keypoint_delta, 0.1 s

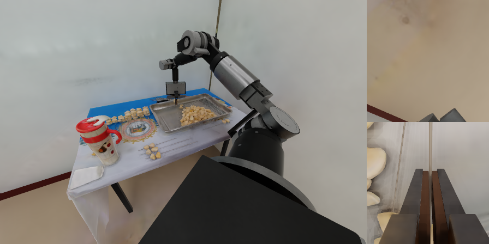R -55 457 888, 0 100 0, -99 0 -12, 1. L -589 252 -302, 3 100 0, 82 -2 -57, 74. Base. Head -55 36. Camera 556, 0 59 81, 100 0 0

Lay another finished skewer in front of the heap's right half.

R502496500496500499505500501 L500500500 B500500499 E501500
